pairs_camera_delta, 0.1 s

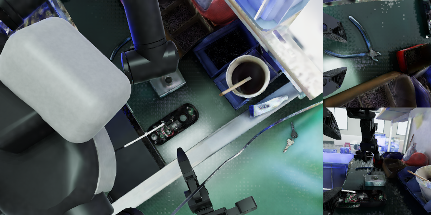R 54 122 931, -30 -82 49, 22 44 87, 92. L -65 -194 1114, -13 -26 96, 97 -25 7, 53. Camera 1111, 0 -23 -97

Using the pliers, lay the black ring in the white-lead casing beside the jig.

R: position x=+0 y=+0 z=+0 grip=-1 | L: position x=+4 y=-12 z=-32 rotation rx=+0.7 ry=+0.3 rz=+0.0 grip=+27
